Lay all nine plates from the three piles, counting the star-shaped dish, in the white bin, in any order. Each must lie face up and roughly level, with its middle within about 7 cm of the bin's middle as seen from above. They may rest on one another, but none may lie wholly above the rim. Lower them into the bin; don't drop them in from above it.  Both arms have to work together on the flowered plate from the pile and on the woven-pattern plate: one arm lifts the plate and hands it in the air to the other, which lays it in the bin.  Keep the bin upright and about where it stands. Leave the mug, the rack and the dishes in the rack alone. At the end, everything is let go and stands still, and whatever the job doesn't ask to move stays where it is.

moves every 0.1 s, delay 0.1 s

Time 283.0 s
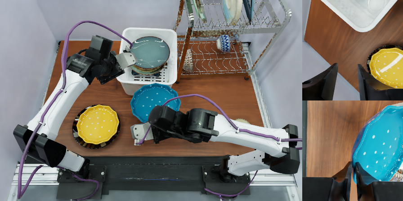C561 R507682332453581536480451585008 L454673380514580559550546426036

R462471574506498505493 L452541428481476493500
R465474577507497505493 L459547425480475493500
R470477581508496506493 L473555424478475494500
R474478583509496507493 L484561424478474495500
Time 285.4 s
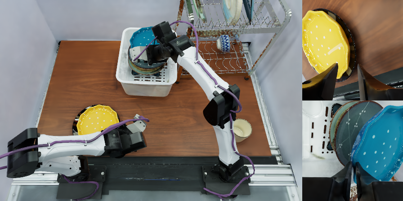C561 R502684411451575543485443581008 L464720331494575566568551448036

R498500503 L497500499
R500502502
R501504501
R502504500 L502500500
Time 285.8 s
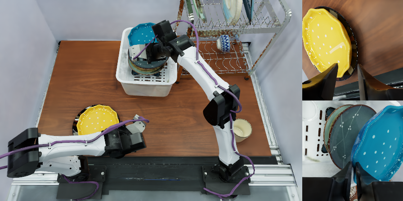C561 R501682413448573545485441579008 L463720331492575566567553448036

R502504500 L502500500
R501504499 L502500500
R501504499 L502500500
R500504498
R500504499
R500504499
R500504499
R500504499
R500503499
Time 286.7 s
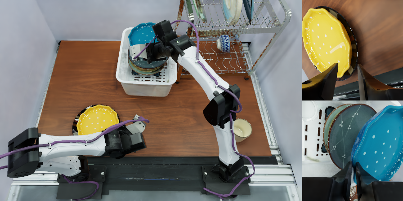C561 R501683413449573545486441579008 L463720331492575566567553448036

hold
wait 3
R500506501 L499500501498500498500
R500513503500499499493 L498501502497500496500
R500526505500498498493 L495503503497500494500
